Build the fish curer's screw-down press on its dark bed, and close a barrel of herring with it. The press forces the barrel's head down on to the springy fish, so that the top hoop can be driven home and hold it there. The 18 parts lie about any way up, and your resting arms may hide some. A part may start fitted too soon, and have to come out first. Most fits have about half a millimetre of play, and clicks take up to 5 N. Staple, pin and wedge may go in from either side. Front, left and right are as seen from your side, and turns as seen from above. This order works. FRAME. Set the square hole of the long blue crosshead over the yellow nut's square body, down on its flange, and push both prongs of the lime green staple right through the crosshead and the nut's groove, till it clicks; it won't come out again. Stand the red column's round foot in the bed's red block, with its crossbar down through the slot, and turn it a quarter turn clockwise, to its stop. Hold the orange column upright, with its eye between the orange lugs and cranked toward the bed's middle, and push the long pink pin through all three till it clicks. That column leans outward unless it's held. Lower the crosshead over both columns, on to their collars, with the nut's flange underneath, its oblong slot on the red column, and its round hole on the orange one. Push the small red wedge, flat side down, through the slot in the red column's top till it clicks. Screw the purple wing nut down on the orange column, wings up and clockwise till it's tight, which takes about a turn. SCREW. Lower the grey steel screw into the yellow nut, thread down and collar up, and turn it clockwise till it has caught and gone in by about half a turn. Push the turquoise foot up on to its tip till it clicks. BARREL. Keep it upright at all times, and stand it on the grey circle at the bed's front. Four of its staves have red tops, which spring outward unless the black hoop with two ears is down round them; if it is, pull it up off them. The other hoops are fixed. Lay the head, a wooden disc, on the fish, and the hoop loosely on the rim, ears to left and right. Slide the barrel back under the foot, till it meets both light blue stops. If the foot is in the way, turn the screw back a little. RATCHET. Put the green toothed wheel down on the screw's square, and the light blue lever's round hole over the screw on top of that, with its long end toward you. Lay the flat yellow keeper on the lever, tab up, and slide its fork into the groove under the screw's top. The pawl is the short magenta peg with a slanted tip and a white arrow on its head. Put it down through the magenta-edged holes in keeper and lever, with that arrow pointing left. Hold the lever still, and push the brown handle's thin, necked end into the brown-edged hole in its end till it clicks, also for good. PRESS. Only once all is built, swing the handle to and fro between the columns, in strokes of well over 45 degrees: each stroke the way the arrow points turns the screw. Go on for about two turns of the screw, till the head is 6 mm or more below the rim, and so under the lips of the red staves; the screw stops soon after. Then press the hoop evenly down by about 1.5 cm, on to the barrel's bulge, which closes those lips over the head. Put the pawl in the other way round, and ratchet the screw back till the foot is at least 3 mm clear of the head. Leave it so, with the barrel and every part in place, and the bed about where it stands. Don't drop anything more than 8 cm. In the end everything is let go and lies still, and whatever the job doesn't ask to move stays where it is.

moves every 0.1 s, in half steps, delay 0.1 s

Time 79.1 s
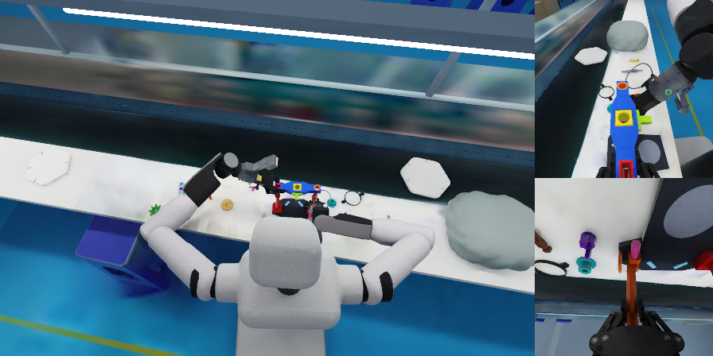C562 R543798375504579561400501506016e616733312 L509766376577563495493500400028e401731321

L498514500
L498514500
L498514502
L498512502
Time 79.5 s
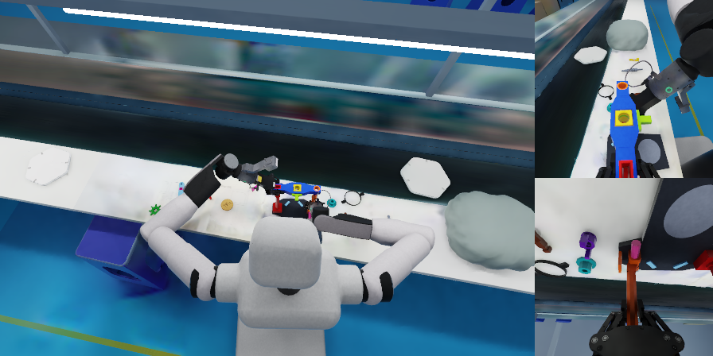C562 R543798375504579561400501506016e616733312 L509768376577563495493500400028e401731320

L498510500
L498512500
L498514500
L498514502
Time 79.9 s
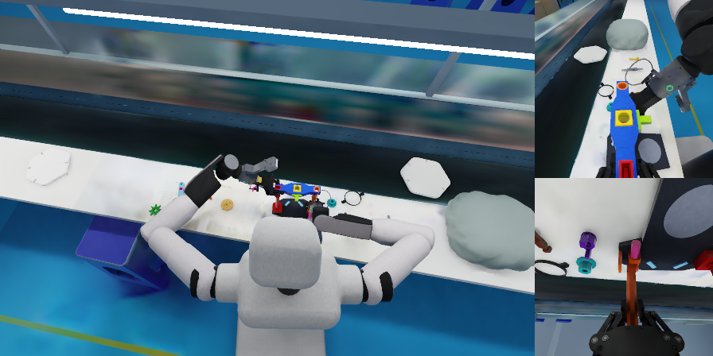C562 R543798375504579561400501506016e616733312 L509770376577563494493500400028e401732320

L498510502
L498510500
L498512500
L498514500
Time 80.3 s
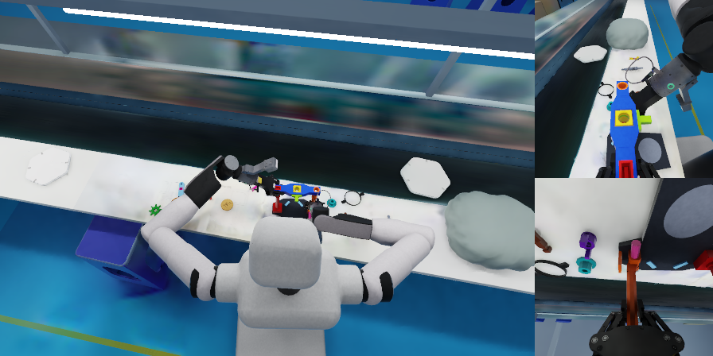C562 R543798375504579561400501506016e616733312 L509771376577563494493500400028e401732320

L498514502
L500512502
L498512500
L498512500
